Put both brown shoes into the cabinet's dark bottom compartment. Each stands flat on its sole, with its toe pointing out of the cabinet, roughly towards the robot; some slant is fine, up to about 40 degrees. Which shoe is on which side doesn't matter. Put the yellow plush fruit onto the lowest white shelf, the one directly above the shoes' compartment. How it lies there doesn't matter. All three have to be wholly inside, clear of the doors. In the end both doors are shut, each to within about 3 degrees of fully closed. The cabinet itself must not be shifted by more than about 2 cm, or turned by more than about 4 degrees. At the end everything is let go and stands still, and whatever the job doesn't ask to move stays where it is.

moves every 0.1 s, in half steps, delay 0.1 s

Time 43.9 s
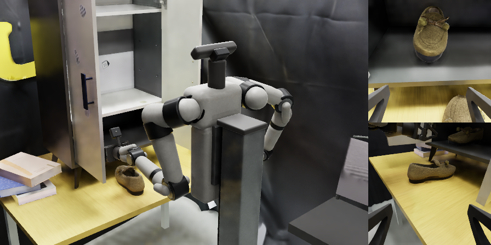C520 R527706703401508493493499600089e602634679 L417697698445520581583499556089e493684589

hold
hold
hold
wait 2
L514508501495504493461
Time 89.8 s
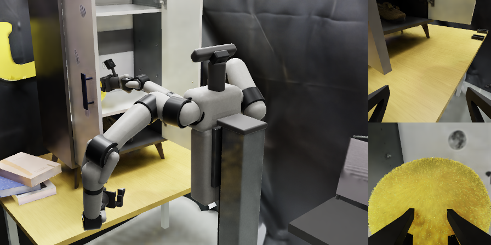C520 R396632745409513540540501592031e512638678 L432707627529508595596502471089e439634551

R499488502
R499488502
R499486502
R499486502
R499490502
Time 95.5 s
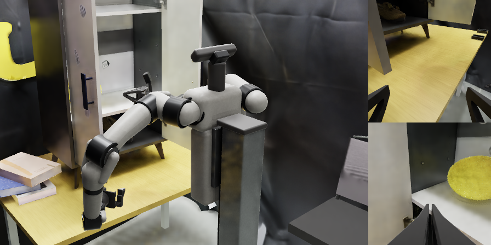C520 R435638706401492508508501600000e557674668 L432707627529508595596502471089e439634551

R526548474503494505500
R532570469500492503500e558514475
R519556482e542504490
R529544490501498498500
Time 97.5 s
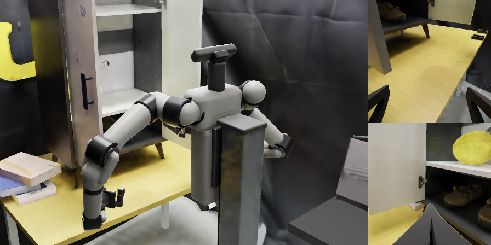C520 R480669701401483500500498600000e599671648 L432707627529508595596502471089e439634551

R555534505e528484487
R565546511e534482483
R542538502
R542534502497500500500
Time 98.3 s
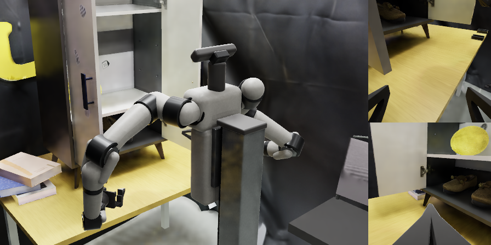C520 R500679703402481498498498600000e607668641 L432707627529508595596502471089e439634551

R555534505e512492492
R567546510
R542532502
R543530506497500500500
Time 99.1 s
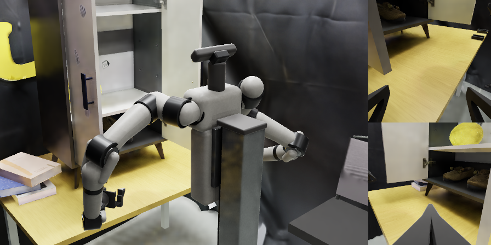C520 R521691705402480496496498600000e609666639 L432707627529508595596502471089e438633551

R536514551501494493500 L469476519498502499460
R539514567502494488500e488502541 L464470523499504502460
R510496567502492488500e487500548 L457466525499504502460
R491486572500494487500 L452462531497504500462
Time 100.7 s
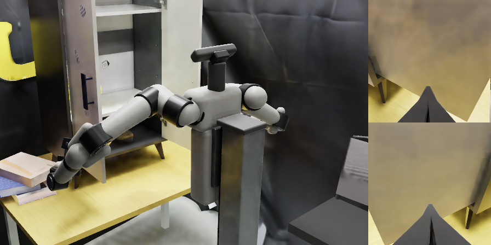C520 R516681746402509481481498598000e598654674 L400685649538514592592501462000e433627557

R458514469499500492500 L518496545
R477514481498502493500 L521492535
R480512487498506496500 L528500525500496500500
R472510475500506497500e507514482 L535504523498496499500
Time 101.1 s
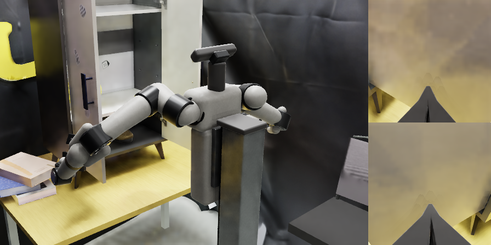C520 R508682739402511481481499598000e600654672 L406684656539513591592500461000e433627558

R470512474498508496500 L529504521498496499500
R455510469497516498500 L533502532499490502500
R443508462498520499500 L546500542500484500500
R463508473498512499500 L538500530501492498500
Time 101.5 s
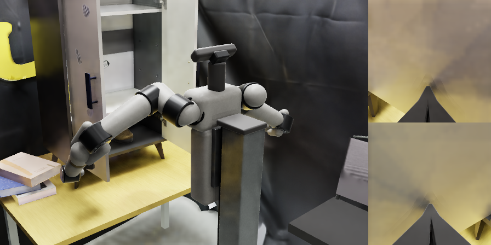C520 R499682734401513491491499600000e602656669 L412685662530514594595500469000e433626558

R461508479498512499500 L535498536500492500500
R444508481498518499500 L534502547499484502500
R440506473497516500500 L541498551501486498500
R439506480498516499500 L541496558502486497500
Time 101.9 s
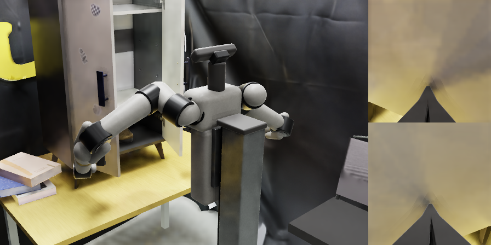C520 R490684728401513500500501600000e601659667 L418685670522515597598500478000e433627559

R433498495501520498500 L536498564500482500500
R436492497502518501500 L531498561500486500500
R435490505502518501500 L526496564501486498500e504542524
R428494510502520501500 L518498571503482500500e506550531
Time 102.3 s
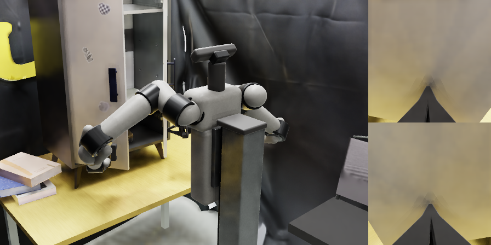C520 R480685727402514511511501599000e596663667 L423685680512515598599500488000e433631563

R433490510502518501500 L518494568504484498500
R435488517500518503500 L513500567501484498500
R435494530502522501500 L504500569500482500500
R439496528502520501500 L500498564500484500500
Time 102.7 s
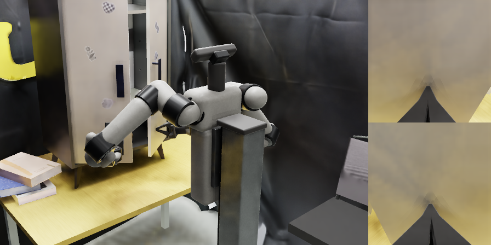C520 R465684728404513524525501597000e585669668 L425685695497515599600499503000e434640571

R444494532500518500500 L494494562502484501500
R450496534501516498500 L487498558502484501500
R454496532501516498500 L486496553500486500500
R470496522500512500500 L491496534500490500500e514532524
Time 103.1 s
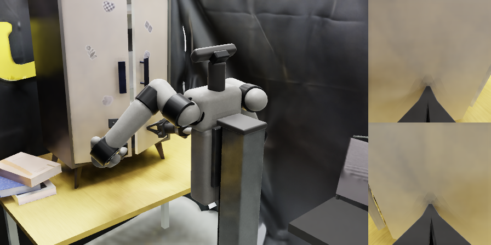C520 R455684733407513534535501594000e574672669 L424685706487515598599499513000e436647579

R475496518500508500500 L490498528502492501500e515532517
R479502519501508498500 L489502524503492500500
R479504517501508498500 L497514520498494499500
R483502512500506497500 L493510512498494499500
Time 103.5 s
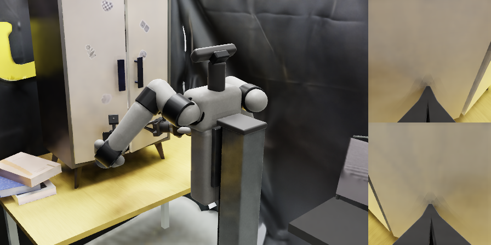C520 R451684736409513539539501592000e568672670 L422684712483513598599500517000e438650584

R484500510500506497500 L490504513498494499500
R484500513501506498500 L490502513498494499500e514524508
R484502513501506498500 L490504513500494500500e517528508
R484502513501506498500 L497506513500496500500
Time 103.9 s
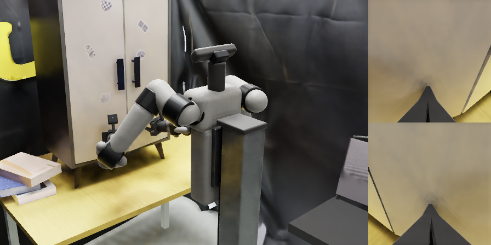C520 R449684738410513541542501591000e565672670 L419682714479513597598500521000e439653586

R485500509 L504510511
R491498505 L499510504
R495500503 L497508500e507512501
R495502503 L498506499e507512498
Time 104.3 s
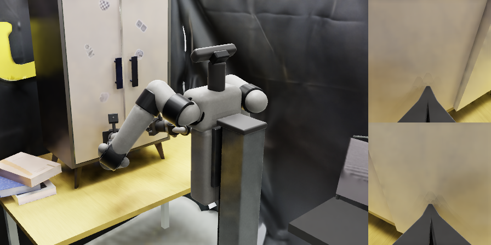C520 R448684739410513542543501590000e563672670 L419683716479514597598500522000e441654587

R495502503 L501506498
R496502502 L507506501
L504506501
L503506500
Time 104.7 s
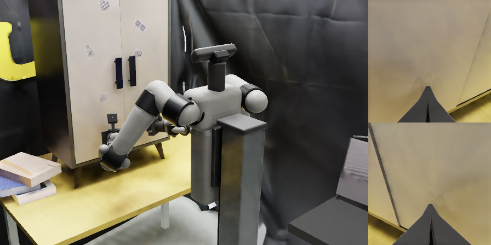C520 R448684739411513543543501590000e563672670 L419684715478514597597500522000e441655587

hold
hold
hold
hold
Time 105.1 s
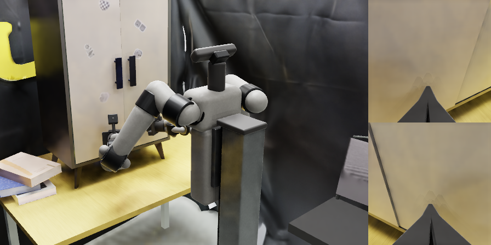C520 R447683740411513543543500590000e564673670 L419684715478514597598500522000e441655585

R523502487 L507498475
R546502475 L514500450
R565508467498500499540 L512508430500496500540
R576520469495502496540 L510514423498496499540e503506428
R557516474497502498540 L509510441498498499540e509512441
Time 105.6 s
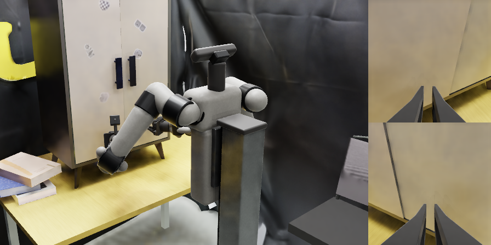C520 R457682734411513543544500590029e572673667 L424683705479513597598499521030e440654577

R548512475498500499540 L507510449498498499540
R546506475498500499540 L509512451497498500540
R545508479498500499533 L506504454499496502530
R535508479500498500517 L503502461500496500514e511508463
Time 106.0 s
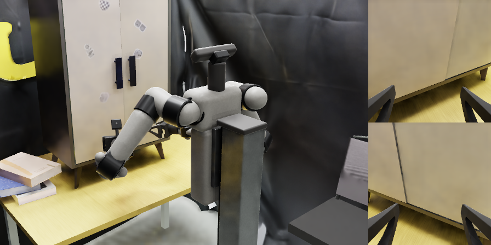C520 R464683730411514544544500590079e581673664 L426684697479514597598500521080e441655569

R524508486500500500506 L504504475e517518472
R518502487 L503512480
R519498489 L508510481
R520498491 L502502481
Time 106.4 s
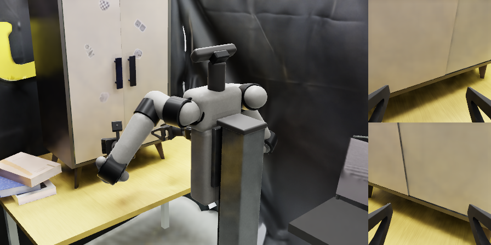C520 R469684728411514544544500590089e585673661 L427684691478515597598500522089e443656563

R517500491 L501500483e516516480
R516500490 L498498483e520522478
R516500490 L507508482
R516500490 L510512485
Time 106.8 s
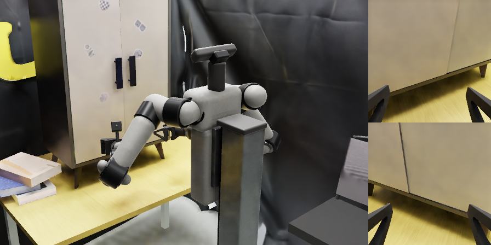C520 R472684726411514544544500590089e588672660 L428684688478514597597499522089e445657560

R511500493 L501504493
R505498497 L497500498e509510495
R502496497 L496498499e508510496
R502498497
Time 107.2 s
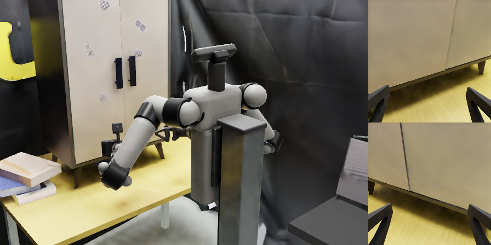C520 R473684726411514544544500590089e589672659 L427684687477514596597500523089e446658558

hold
hold
hold
hold
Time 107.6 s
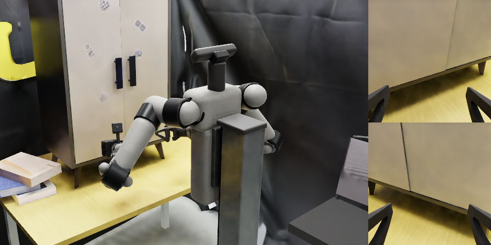C520 R473684725411514544544500590089e590672659 L428684687477514596597500523089e446658558

hold
hold
hold
hold
